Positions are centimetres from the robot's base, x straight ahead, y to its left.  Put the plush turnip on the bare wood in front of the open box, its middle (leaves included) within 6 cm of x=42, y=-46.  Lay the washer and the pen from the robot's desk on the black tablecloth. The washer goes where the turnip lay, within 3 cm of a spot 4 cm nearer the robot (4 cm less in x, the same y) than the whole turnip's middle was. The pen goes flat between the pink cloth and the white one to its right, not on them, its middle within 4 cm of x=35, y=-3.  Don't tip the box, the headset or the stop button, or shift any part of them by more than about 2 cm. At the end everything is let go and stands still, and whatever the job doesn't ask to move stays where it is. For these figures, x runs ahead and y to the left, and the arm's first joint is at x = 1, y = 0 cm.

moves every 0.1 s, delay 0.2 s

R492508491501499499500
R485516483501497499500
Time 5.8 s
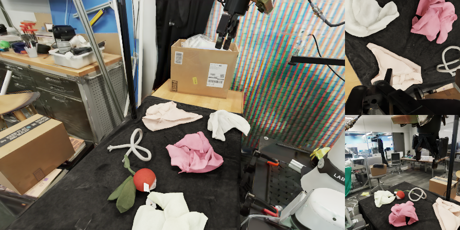C534 R545539412480597489448480417084e640464333

R477523475502496498500
R473527471502496498500
R472529470502497498500
R480521480
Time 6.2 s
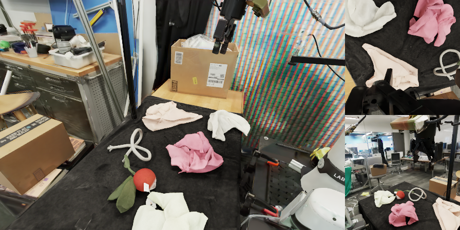C534 R541543407482598489451481415084e639464333

R481520480502498498500
R480521479502498498500
R476524475503498498500
R481520481503498499500
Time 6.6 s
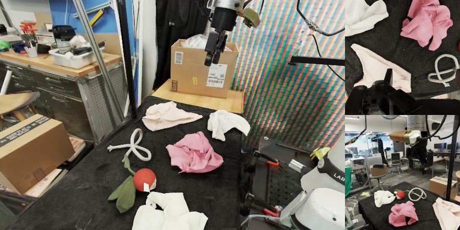C534 R534551398485598490455484412084e636464333

R480521480503498498500
R479522480503498498500
R476525476503497498500
R481520482503498498500
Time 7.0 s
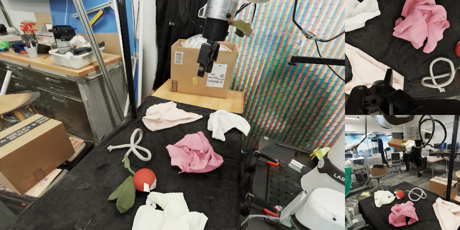C534 R527558391487599491458486411084e633463334

R481521481503498498500
R479522481503498498500
R476525477503497498500
R481520482503498498500
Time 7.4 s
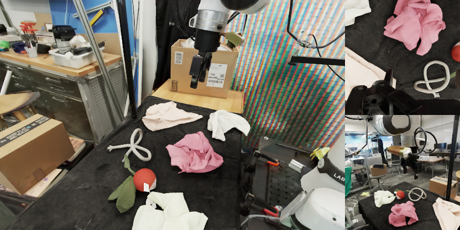C534 R522563384488599491460487409084e629463335

R480521481503498497500
R478522481503498497500
R474525477503497498500
R478519483503498498500
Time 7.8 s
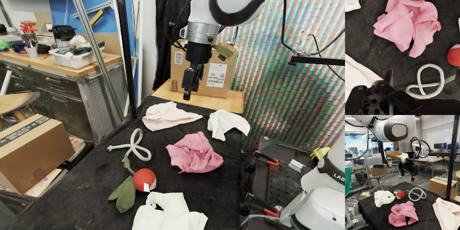C534 R516570377491599492464490407084e624464336

R477520483503498498500
R475520482503498498500
R471523478503497498500
R475518483503498498500
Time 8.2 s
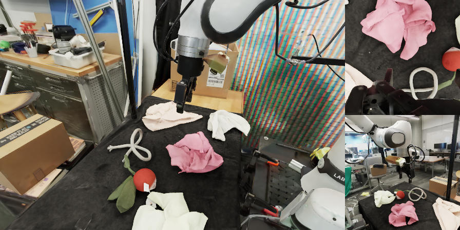C534 R510578368493600494467492406084e617465337

R474520482503498498500
R472521482503497498500
R469523478503497498500
R474518483503498498500
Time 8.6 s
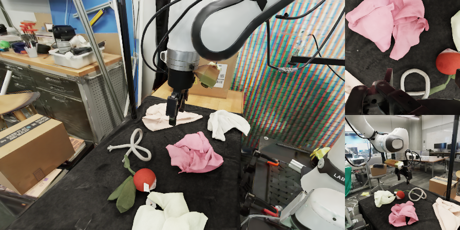C534 R504584361495600495471494405084e610467338

R473520482503498498500
R472522481503497498500
R469525478503497498500
R474520483502498499500
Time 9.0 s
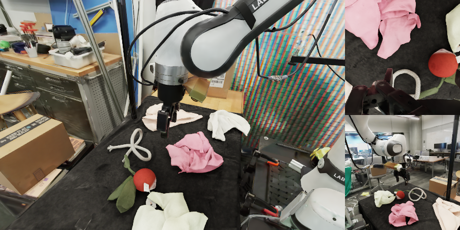C534 R498591354498600497474497403084e602469338

R473522482502498499500
R472523481502498499500
R470525479503498499500
R474521483
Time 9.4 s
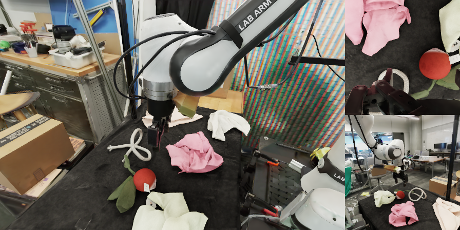C534 R492598347499600498478498403084e595473338

R475520485502499500500
R478517489
R480515491
R482513492501500500500
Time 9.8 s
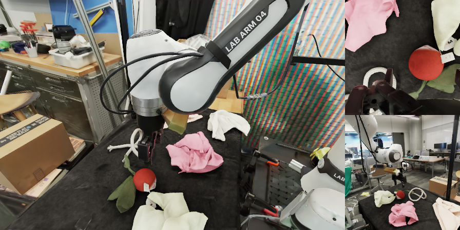C534 R487604341500600499480499402084e588477338

R484511493
R486509494
R487507495
R488506495
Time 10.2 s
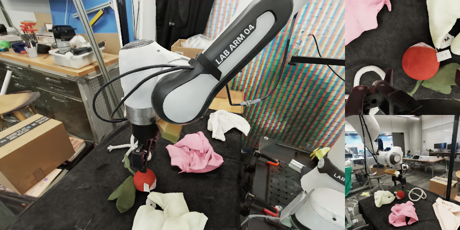C534 R484608338501600499481499402084e584479338

R488506496
R488506496502500501500
R490505497
R492503499
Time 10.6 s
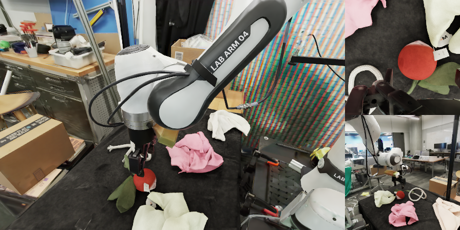C534 R482610337501600499481499402084e582481338

R493501500
R493500501
R494499501
R494499501
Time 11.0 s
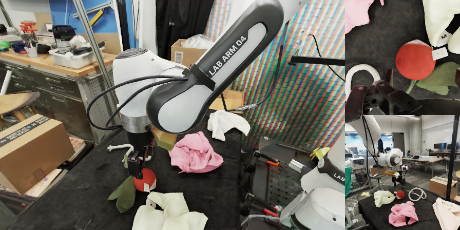C534 R482611336501600499482499402084e581481338

R495500500
R497500500
hold
hold
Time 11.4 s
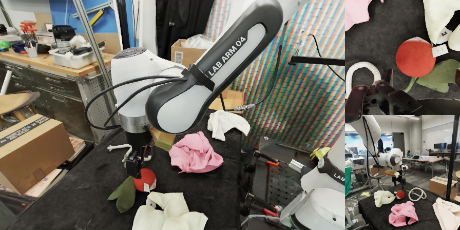C534 R480611336500600500481500402084e580482338

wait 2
R500510501
R500521502500499500500
R499532502
R499540502500498500500
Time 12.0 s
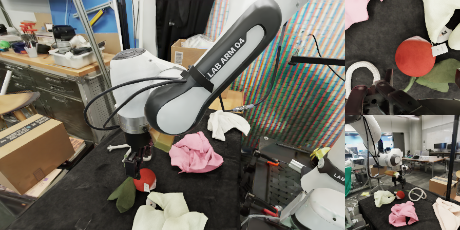C534 R480612336500600500481500402084e579483338

R500542502
R499540501
R499532501
R498524501
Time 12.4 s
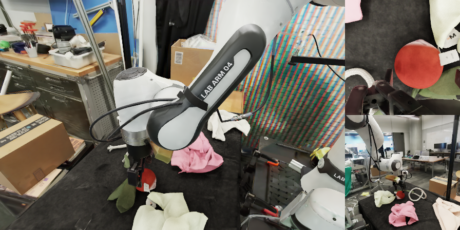C534 R481625336500600500482500402084e574487339

R497515501
R497509501
R498505501
R498503501
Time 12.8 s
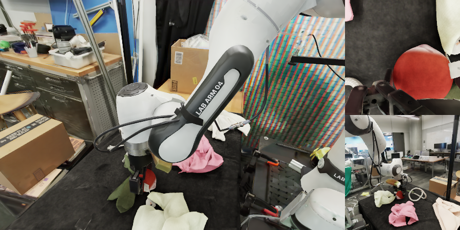C534 R480631336500600500483500402084e571491339

R499502501500500500460
R499501502500500500460
R500500502500500500460
R500500501500500500460
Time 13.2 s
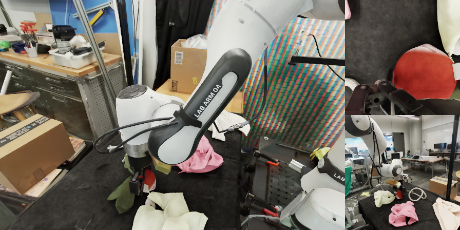C534 R480632336500600500483500402070e570492339

R500500501500500500460
R500500501500500500460
R500500501500500500460
hold
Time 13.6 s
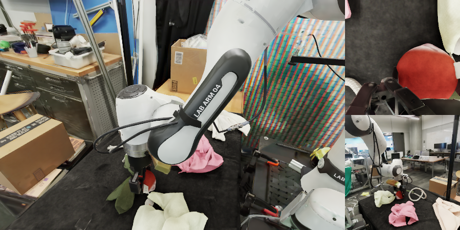C534 R480632337500600500482500402068e570492339

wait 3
R496496508
R492491516
R486489528
R484487536
R485489536
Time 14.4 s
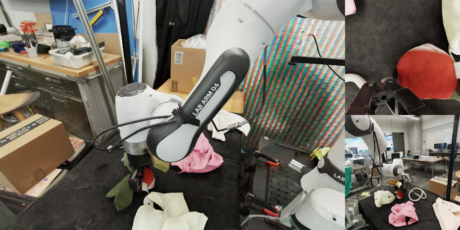C534 R477630340499600501482501402068e570492340

R493470526
R501451515498499498490
R509432505498499498490
R515418500498498498490
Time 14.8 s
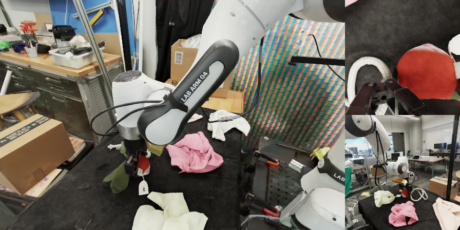C534 R473626350498600502481501402068e571492342

R517435498498498498490
R518458496498498498490
R518482496497499497490
R517496495497499497490
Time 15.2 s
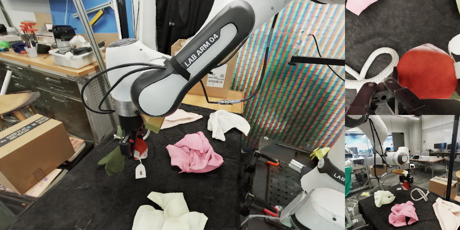C534 R472605352497600502482502402068e577485341

R515500496497499497490
R513498496497499498490
R510496498
R507494499
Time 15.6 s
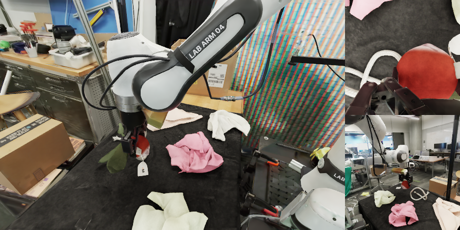C534 R475606351499600501482501402068e579483341

R504494499
R502496499
R501499499
hold
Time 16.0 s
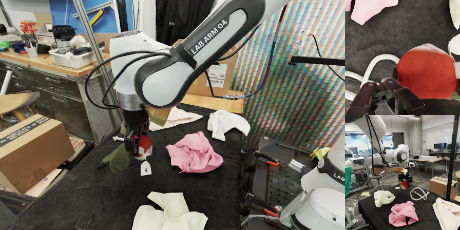C534 R476604351500600500482500402068e580482342

hold
R498501501
R498501501
R498501501
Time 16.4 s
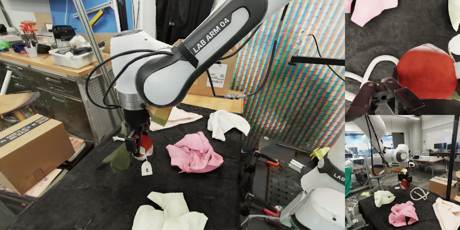C534 R477604351500600500482500402068e581482342

R498501501
R498501501
R498501500
R498501500
R508501510501503500490
R518501520501506500490
R528501529501509500490
R535499534500512501490
R538497534501513501490
R530496523501510502490
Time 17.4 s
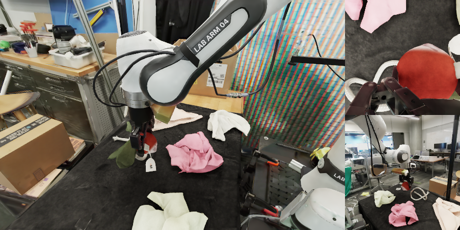C534 R481605356501600500478500402068e582481343

R530496521501510502490
R531497521501511502490
R535497526501512502490
R528497522501510502490
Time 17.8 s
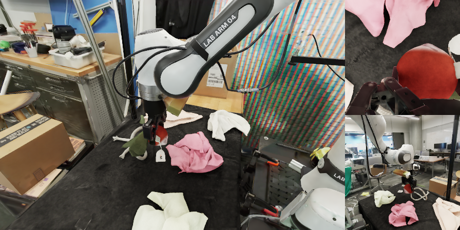C534 R491605366502600499468500405068e588477344

R529497523501510502490
R530497524501511502490
R534497528501512502490
R527497522501510502490
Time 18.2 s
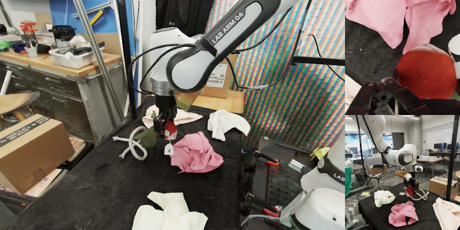C534 R499605375502600499459500409068e592475345

R528497523501511502490
R529497523501511502490
R533497527502512502490
R527497522502510502490
